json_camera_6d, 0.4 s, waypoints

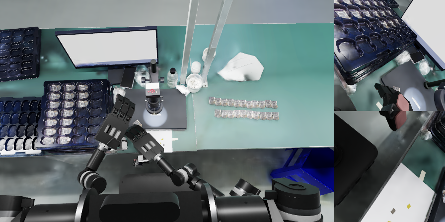R -175 247 1393, -95 24 19, 2 -58 81, 117, tips -36 85 167, 68 209 226, 64 237 201, 63 256 169. L -241 80 1251, 66 0 75, 32 90 -29, 118, tips -31 -92 165, 54 -217 211, 51 -244 186, 49 -262 153. Camera 1466, 1 -34 -94
{"right": {"position": [-0.175, 0.247, 1.393], "rotation": [-0.311, -0.778, -0.546, 0.018, -0.580, 0.815], "gripper": 0.117, "thumb": [-0.036, 0.085, 0.167], "index": [0.068, 0.209, 0.226], "middle": [0.064, 0.237, 0.201], "ring": [0.063, 0.256, 0.169]}, "left": {"position": [-0.241, 0.080, 1.251], "rotation": [0.677, -0.432, -0.596, 0.323, 0.902, -0.286], "gripper": 0.118, "thumb": [-0.031, -0.092, 0.165], "index": [0.054, -0.217, 0.211], "middle": [0.051, -0.244, 0.186], "ring": [0.049, -0.262, 0.153]}}

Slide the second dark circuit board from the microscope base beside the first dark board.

{"right": {"position": [-0.171, 0.251, 1.421], "rotation": [-0.316, -0.775, -0.547, 0.011, -0.579, 0.815], "gripper": 0.117, "thumb": [-0.036, 0.085, 0.167], "index": [0.067, 0.209, 0.226], "middle": [0.064, 0.237, 0.201], "ring": [0.062, 0.256, 0.169]}, "left": {"position": [-0.241, 0.080, 1.251], "rotation": [0.676, -0.433, -0.596, 0.323, 0.902, -0.287], "gripper": 0.117, "thumb": [-0.030, -0.093, 0.164], "index": [0.054, -0.217, 0.211], "middle": [0.051, -0.244, 0.186], "ring": [0.049, -0.262, 0.153]}}
